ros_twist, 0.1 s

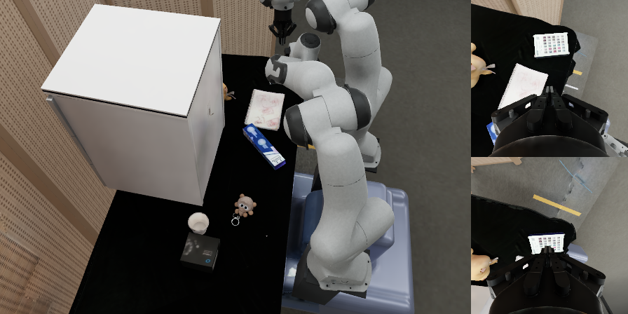R 360 -662 144, -13 24 -96, -92 -40 2, 1. L 268 -421 145, 11 -27 -95, -92 -39 0, 1. Camera 219 681 1317, 14 -50 -85, -97 -26 0

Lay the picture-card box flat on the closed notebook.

right_twist: {linear: {x: 0.008, y: -0.013, z: -0.070}, angular: {x: 0.06, y: 0.01, z: 0.07}}
right_gripper: {position: 0.000}
left_twist: {linear: {x: -0.001, y: -0.110, z: -0.051}, angular: {x: -0.05, y: -0.02, z: 0.06}}
left_gripper: {position: 0.000}
